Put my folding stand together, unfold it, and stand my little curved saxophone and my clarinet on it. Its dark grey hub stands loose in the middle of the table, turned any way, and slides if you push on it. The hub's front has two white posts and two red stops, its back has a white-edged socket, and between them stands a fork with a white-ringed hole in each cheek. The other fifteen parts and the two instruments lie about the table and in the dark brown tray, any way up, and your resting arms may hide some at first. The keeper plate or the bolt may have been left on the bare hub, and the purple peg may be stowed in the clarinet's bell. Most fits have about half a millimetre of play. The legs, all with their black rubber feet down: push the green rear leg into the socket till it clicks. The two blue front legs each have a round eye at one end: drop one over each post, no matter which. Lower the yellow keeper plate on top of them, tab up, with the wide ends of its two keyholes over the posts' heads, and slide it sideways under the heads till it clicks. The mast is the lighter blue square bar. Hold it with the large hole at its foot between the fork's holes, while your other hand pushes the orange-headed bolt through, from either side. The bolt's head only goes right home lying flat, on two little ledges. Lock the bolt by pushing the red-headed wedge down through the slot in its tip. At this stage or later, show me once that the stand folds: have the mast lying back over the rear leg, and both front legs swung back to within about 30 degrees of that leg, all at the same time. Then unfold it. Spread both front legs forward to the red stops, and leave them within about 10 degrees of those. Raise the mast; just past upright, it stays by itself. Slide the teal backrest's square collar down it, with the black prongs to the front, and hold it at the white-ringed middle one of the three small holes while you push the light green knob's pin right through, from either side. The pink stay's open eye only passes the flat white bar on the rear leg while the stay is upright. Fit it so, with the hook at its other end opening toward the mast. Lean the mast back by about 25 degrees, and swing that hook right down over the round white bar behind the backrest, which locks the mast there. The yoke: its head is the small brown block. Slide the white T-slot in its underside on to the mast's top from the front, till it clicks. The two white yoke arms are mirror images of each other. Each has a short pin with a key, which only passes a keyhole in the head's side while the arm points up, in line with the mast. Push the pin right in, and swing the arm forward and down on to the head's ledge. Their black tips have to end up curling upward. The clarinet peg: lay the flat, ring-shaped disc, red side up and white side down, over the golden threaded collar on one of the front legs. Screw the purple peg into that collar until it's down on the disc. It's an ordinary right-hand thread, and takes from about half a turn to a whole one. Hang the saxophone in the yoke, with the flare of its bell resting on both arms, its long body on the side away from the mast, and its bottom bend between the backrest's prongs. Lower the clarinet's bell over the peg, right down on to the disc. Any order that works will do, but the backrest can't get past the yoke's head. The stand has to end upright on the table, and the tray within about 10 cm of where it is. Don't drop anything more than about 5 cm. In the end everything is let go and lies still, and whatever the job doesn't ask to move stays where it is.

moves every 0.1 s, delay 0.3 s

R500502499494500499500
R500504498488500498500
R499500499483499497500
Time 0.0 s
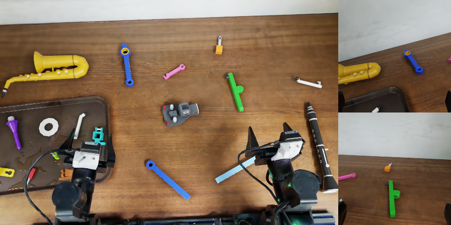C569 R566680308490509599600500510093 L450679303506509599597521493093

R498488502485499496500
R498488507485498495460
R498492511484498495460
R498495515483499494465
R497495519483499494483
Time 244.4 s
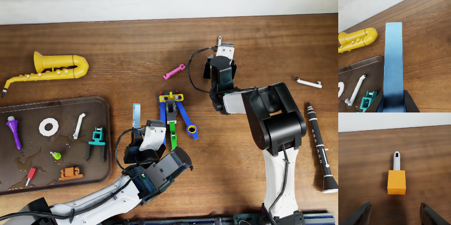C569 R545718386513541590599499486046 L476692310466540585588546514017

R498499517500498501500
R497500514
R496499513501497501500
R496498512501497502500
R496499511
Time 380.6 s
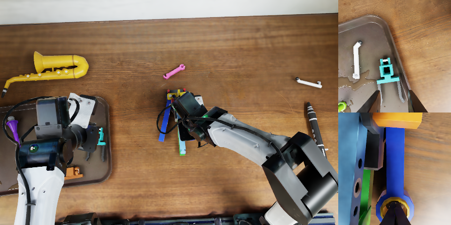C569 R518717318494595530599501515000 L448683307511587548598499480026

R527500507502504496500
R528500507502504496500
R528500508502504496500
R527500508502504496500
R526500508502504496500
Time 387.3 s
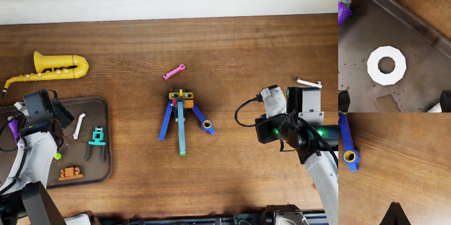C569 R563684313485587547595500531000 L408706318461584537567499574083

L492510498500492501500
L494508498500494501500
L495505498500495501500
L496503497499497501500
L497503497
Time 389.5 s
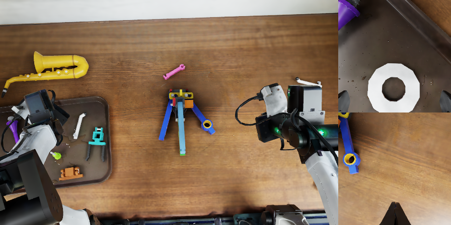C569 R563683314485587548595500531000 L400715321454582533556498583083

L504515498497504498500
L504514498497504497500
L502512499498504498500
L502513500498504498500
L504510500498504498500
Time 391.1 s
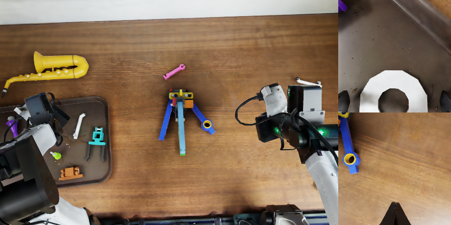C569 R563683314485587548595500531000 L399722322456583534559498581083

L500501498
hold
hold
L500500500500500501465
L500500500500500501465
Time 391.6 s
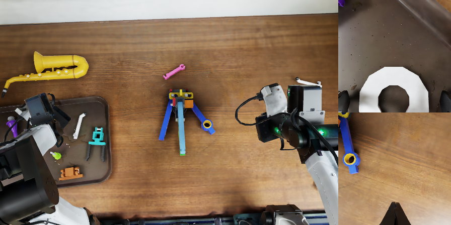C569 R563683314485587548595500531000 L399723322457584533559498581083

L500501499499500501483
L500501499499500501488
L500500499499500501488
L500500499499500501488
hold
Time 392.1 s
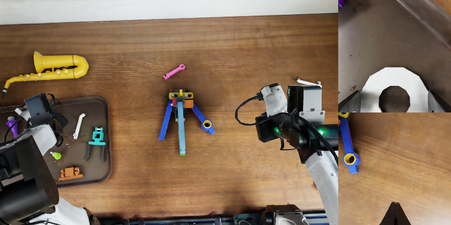C569 R563683314485587548595500531000 L399723322457584534559498581061

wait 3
R499493497504496503500 L500489499
R498485494508492507500 L500478499500500500490
R496476491512488510540 L506470502501502494490
R491472488514484512540 L510464510505505489490
R486472486514481512540 L518457519509507484490
R482472485514480513539 L523452524512508481490
R480471485515479514530 L532451525513509479490
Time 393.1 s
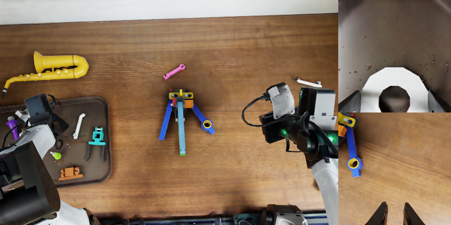C569 R564678313479581554594502534028 L402722316461589524559504580061

R479468486516479514510 L538451525513509477490
R478469487515480513500 L541453523513508477490
R478468488515480513500 L543453524513508478490
R481473490513484511500 L536458523513506482490
R481474491513485510500 L538458523512506482490
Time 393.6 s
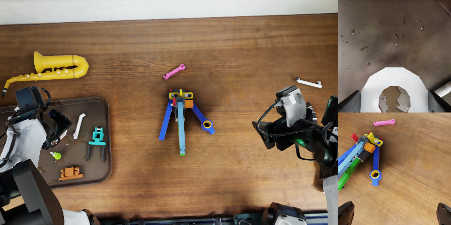C569 R561668310457566561586508551078 L413712314486596523565491576061

R481474491513485510500 L541458520511505481490
R483475492513487510500 L541457520511504482490
R483475492513487510500 L542457519512504482490
R482476492513487510500 L544456518511504482490
R481478492513487510500 L546456516510504481490
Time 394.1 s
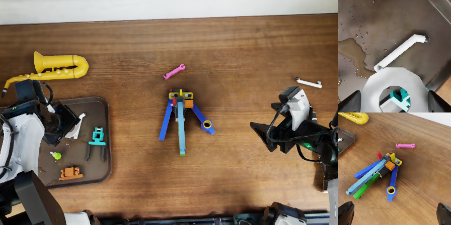C569 R556660308440552561575510566078 L427703314509597524567476570061

R481479493512487511500 L547455515510503481490
R480483492510486512500 L548455514510503480490
R479488491507486513500 L548455513509503480490
R477494491505487513500 L549455512509503480490
R477497490503487513500 L550455511508503479490
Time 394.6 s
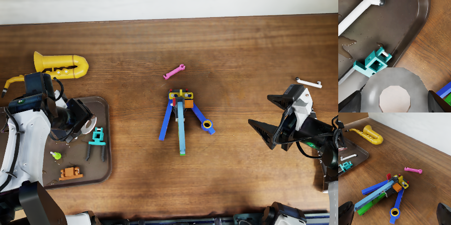C569 R551650309428534560565503576078 L442695315528593523566463566061

R478498489501487513500 L550454510508503479490
R480501490499488513500 L550453509507503479490
R481504491498489512500 L550453508507503479490
R482507491496490511500 L551453507507503479490
R487509491492492509500 L551452505506503479490
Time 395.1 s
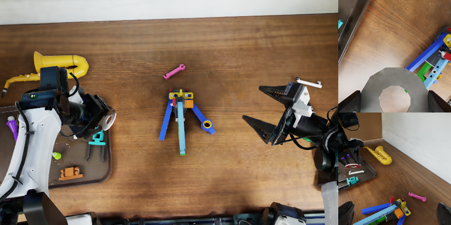C569 R545643310418516554554493584078 L459688315546586522562451561061

R491511491490495507500 L551451505505503478490
R495511492492496504500 L550450506506503478490
R496512493493497503500 L550451504505503478490
R496511493495497502500 L551450502504503478490
R496511494495497502500 L550449501504504477490
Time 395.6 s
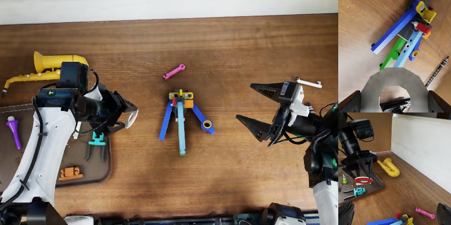C569 R541642310413508548548495588078 L476680315562577518556441558061

R497509494496498502500 L550448500503504477490
R498506496497499501500 L549448498502504477490
R499503497 L549448495501505477490
L548448493500505477490
L547449491499506477490
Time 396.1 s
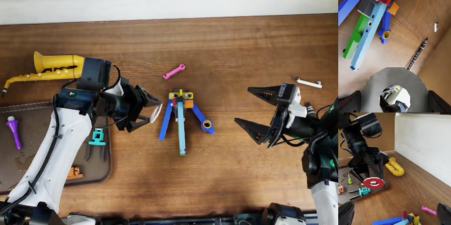C569 R540644309412508546546500589078 L493672316576563516547430554061

L546451489497507478490
L544455486495508479490
L542458486494508480490
L537464486493508482490
L529473487492507485490
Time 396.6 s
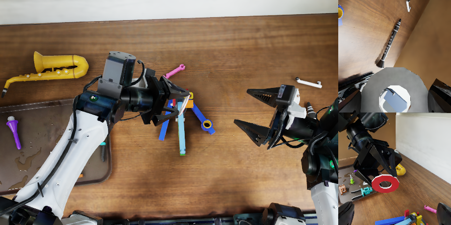C569 R540644308411508546546501589078 L512661317588545514534419548061

L524479487491507487490
L520483487492507489490
L517485487493507491490
L514486488494507492490
L512486489495507493490
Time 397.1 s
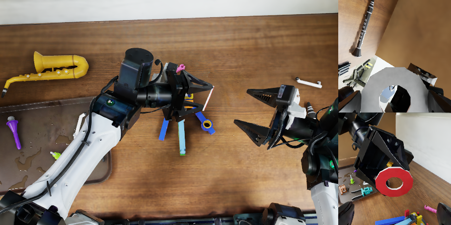C569 R540644308411508546546501589078 L524651316595529510521414546061

L511487489496507493490
L511487489497507493490
L511486488497507493490
L509488488496507494490
L507490489496506496490
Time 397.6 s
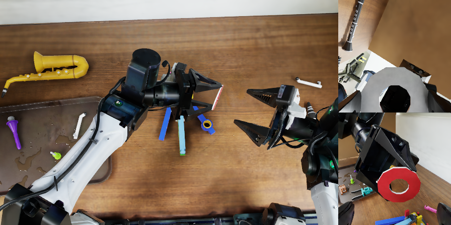C569 R540644308411508546546501589078 L529649316597523508517414548061

L504491489497506496490
L503491490498506496490
L503491490499506497490
L503491490499506497490
L502492491499505497490
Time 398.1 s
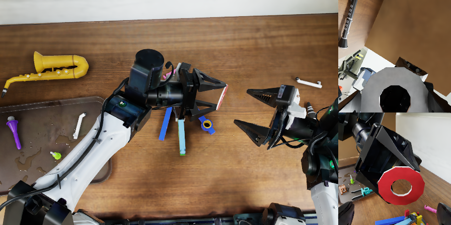C569 R540644308411508546546501589078 L531648316598521507515415550061

L502493494500504498490
L501494497
L501495499
L500496500
L500496501
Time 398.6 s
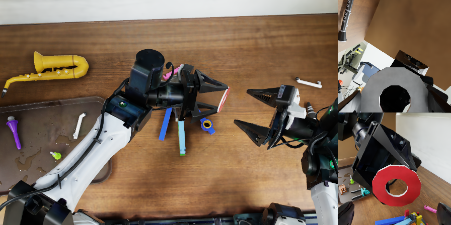C569 R540644308411508545546501589078 L532646313598518502515415551061

L500496501
L500496501
L500496502
L500497501
L500498501
hold
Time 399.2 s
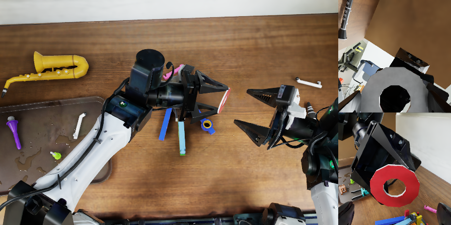C569 R540644308411508545546501589078 L532646313598518500515415551061

hold
R493500503
R488501504500502500500
R489501505499503500500
R492501507497505501500
R494500509497505501500
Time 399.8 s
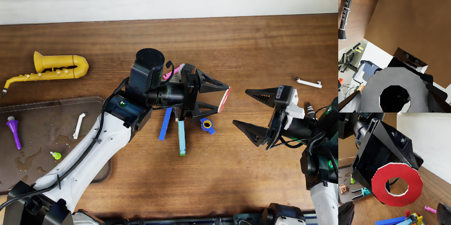C569 R538645308411508544544499590078 L532645313598518501515415550061

R496500508498504501500
R496500508498504501500
R495500508498503501500
R497500507498502501500
R497501509498502501500
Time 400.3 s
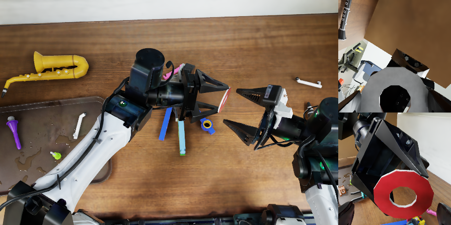C569 R534645309411509545546499589078 L532645313598518501515415550061

R496501509498502501500
R496501508498502501500
R499501506498502501500
R500500505
R500500505
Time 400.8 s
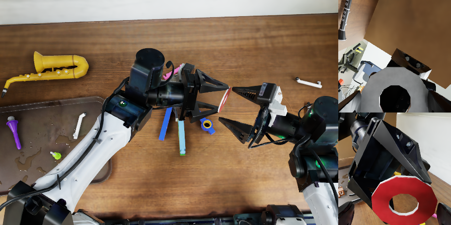C569 R531645310412509546546500589078 L532645313598518501515415550061

R500500505
R501500505
R501500504
R501500502 L500499498
L500499498
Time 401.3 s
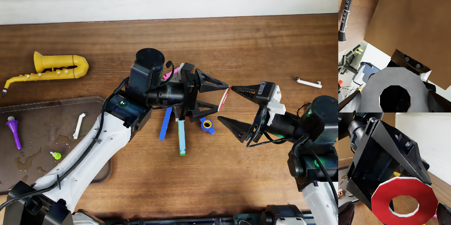C569 R531645310412509546547500589078 L532646314598518502515415550061

hold
hold
hold
R500499500501500500470
R500499500501500500470
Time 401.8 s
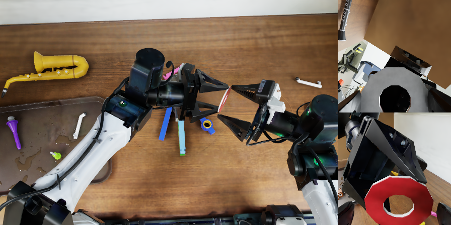C569 R531646311412509547547502588078 L532645313598518501515415550061

R500499499500500500486
R499500499500500500488
R499499499500499500488
R500499499500500500488
hold
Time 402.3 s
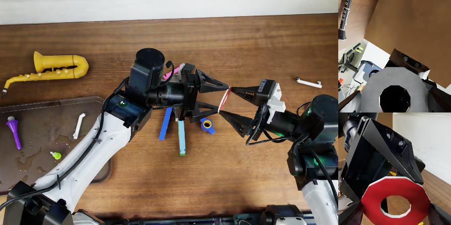C569 R532646312413509548548501588061 L532645313598518501515415550061

hold
hold
hold
L500500501500499500514
L500500501500499500514
L500500501500499500510
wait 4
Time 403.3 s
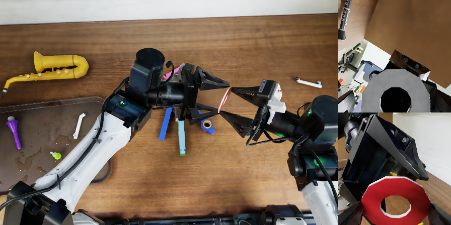C569 R532645311413509548548501588061 L532645313598518501515415550073

hold
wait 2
R499502501496501496490 L487498499
R499503503492503491490 L475496500
R500501506493505486490 L466494499502501501500
R501503511495506483490 L459491500505501501500
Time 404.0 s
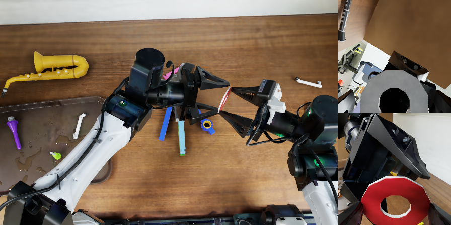C569 R531646311413510548548503587061 L532645313598518501515415550073

R502507514497507481490 L466496497509504505500
R503512516497508480490 L472496498514505508500
R504520517495508480490 L473496499520507511500
R505524519494508480490 L472499501524507512500
R505529519493508480490 L470506506527507514500
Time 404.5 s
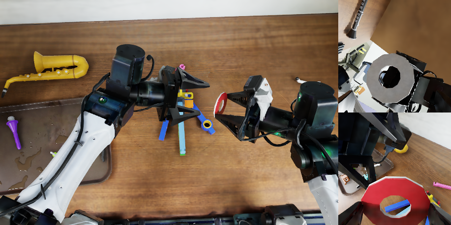C569 R530651310418535546553515583061 L520647312596526502521420556073

R504531519492508480490 L468514508526507517500
R504534518491508480490 L466519510525507518500
R505537518491509480490 L465520510524507519500
R505538518491509481490 L464522509523506519500
R505539518490509482490 L464523508521506520500
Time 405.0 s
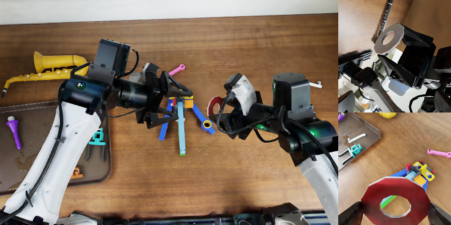C569 R530665314434562542562515577061 L508647309589545501541418541073

R505525515494507487490 L472518507516505515500
R505525514493507487490 L471516504515505515500
R503527514492508486490 L468517502515505516500
R502523513494506489490 L472513501512504513500
R503528512493507488490 L470517499512504515500
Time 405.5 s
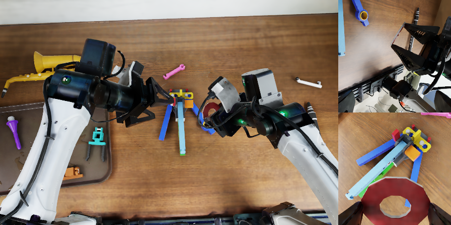C569 R530682317453581534570511570061 L497655310577563507561423521073

R503530513492507487490 L466523497511504517500
R501524511493506489490 L471522496507503514500
R503527510492507488490 L468525495508503515500
R502527512492507487490 L464529494508503517500
R501532513490508485490 L458531494510504520500
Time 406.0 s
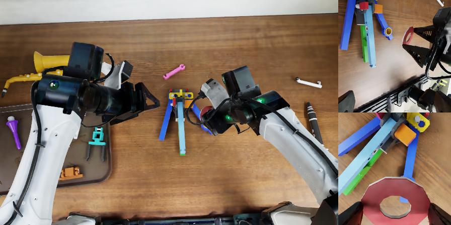C569 R530694319469592524576508565061 L487658311565574516574433506073

R502534511489508484490 L456531495512504522500
R502527510493507488490 L456532495512505523500
R502522511497505492490 L455533494511505523500
R502517509500503495490 L455532494511505523500
R501516508501502497490 L456531493510505523500
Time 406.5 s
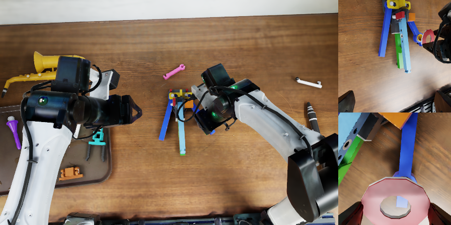C569 R530708320488599510581504559061 L474667310549583526587450496073

R499511507 L468524493506504517500
R501509504 L471523493504503516500
R501507502 L473522494504503514500
R502507501 L472523493503503514500
R502507501 L477519493502503511500
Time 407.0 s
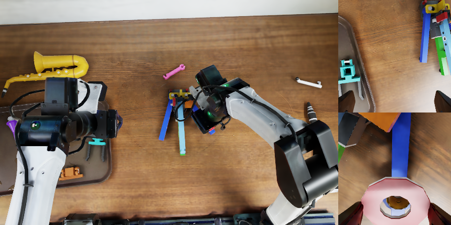C569 R530713322493599508583501556061 L460674309529587539596474486073

R502507501 L481518493501502510500
R502507500 L484517493500502509500
R501505499 L485516493500501508500
R501503499 L485516493500501507500
R501502499 L485516493500501507500
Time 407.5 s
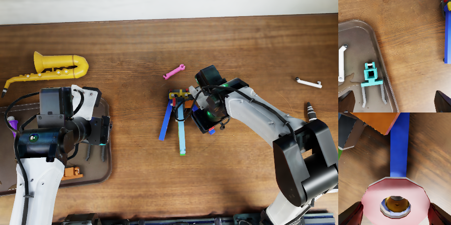C569 R530714322493599509583501556061 L453678309518587546598489483073

L486516493499501506500
L487515493499501506500
L490514493498501504500
L493512493497501503500
L494512494497501502500
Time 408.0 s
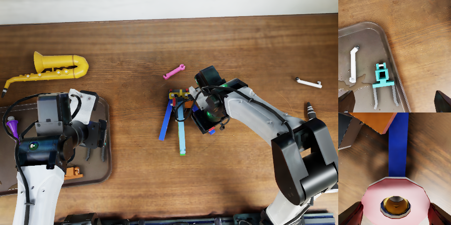C569 R531715322494599508583500555061 L450680309513586550598496482073

L495512495497500502500
L495512494496500501500
L496512494496500501500
L497509495497500501500
L498507496
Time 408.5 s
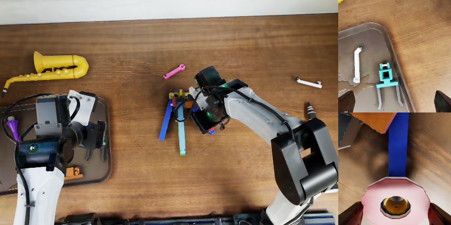C569 R531715322494599508583500555061 L448681308511586551598499481073

L499504498
L499502499
hold
hold
hold
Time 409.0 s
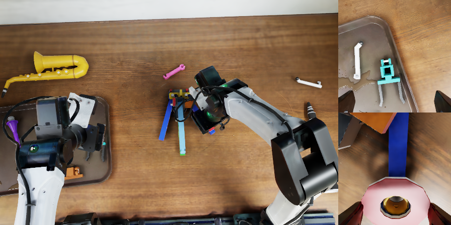C569 R531715322494599508583500555061 L447683307510587549598499481073

hold
R502499499
R503498499
R504497498
R504496497501501501490
R503495498
R501493500
R500491502
R500491502
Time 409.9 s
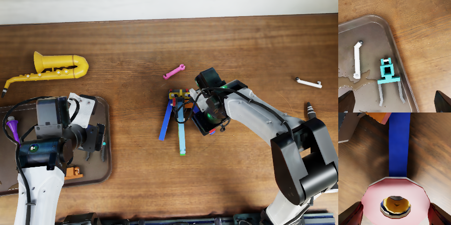C569 R531716321495600507583500555061 L447683307510587548598499481073

R500492502
R500494502502500501490
R500496502501500501490
R500498502
R500498502
R500498502
R500498502
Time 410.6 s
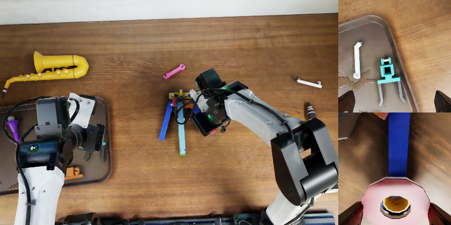C569 R532716321495600507583500555061 L447683307510587548598499481073

R500498502
R501498502
R501498502
R501498502
R500498501
R500498501
R500498501
R500498501
R500498501
R500498501
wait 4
R498500500
R497500499
R496500500
R496500502
R495501503
R494501504
R494501505500499500490
R493502506
R493502506
R494503504
R495504503
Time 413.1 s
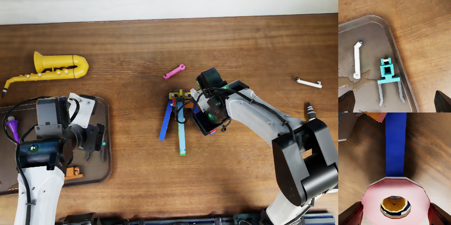C569 R532715321495600508583500555061 L447683307510587548598499481073

R495505502
R495505502
R496505502
R498504500
R498502500
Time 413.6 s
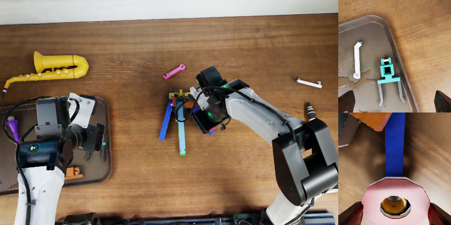C569 R531715322494599509583500555061 L447683307510587548598499481073

R499502499
R499502499
R499502498
R499502498
R500502498
R500502499
R500502499
R500502499
R500501499
R500499499
R501496499
R501494499
R500492500
R500492501
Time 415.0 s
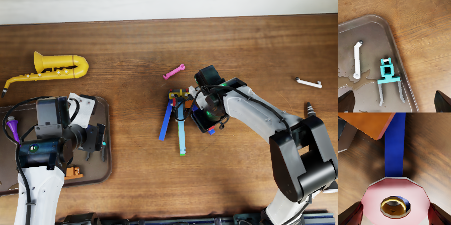C569 R531716323495600508583500556061 L447683307510587548598499481073

R500492503
R500493503
R500493502
R501493501505501503490
R501492500509501505490
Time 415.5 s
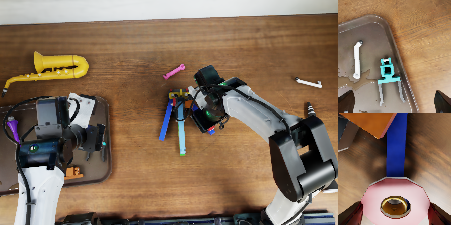C569 R531715323495600508583500556061 L447683307510587548598499481073

R503493497511501506490
R505492493511502507490
R506493492510502507490
R506493491510502507490
R506493491510502507490
R507494490510502507490
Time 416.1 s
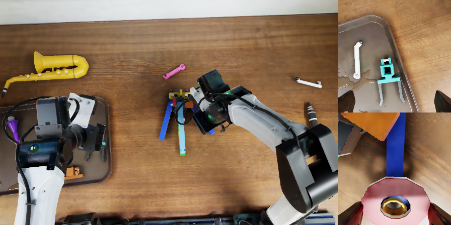C569 R530715323489598519583498556061 L447683307510587548598499481073

R506494492507502505490
R505494493503502503490
R503495496502502503490
R503495497502502503490
R504495497502502502490
